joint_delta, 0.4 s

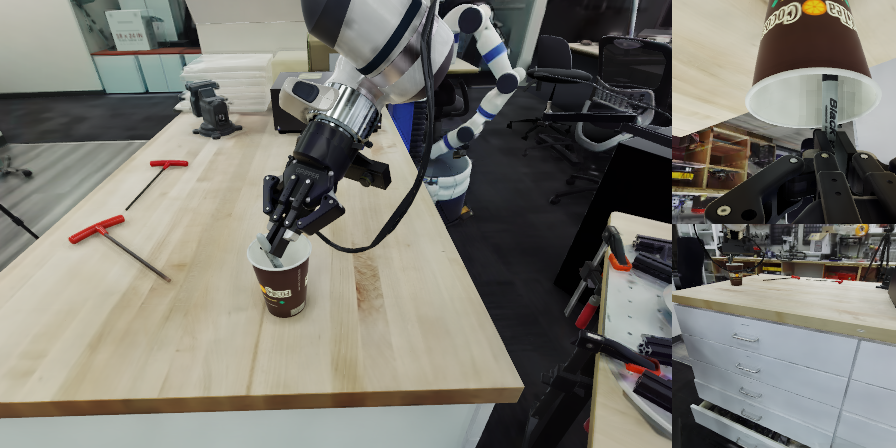R joints 43 23 -21 -118 83 130 -123, 541 373 132, 4 75 -66, -100 8 2, 10. Camera 270 623 408, 47 -68 -56, -82 -57 -1

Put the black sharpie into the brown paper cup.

R486533506524529496469490
